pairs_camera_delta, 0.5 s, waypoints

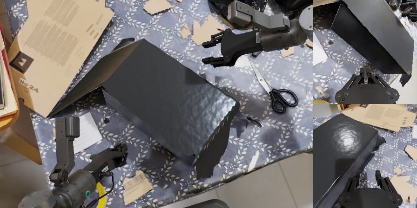R 126 -127 925, -82 14 56, 6 -94 32, 36. L -80 101 871, 45 -38 81, 85 -11 -52, 6. Camera 959, 0 -32 -95

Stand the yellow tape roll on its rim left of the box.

R: position x=+10 y=-21 z=-26 rotation rx=-0.1 ry=+0.2 rz=+0.3 grip=+36 | L: position x=-33 y=+19 z=+0 rotation rx=+1.1 ry=-3.7 rz=+15.6 grip=+10
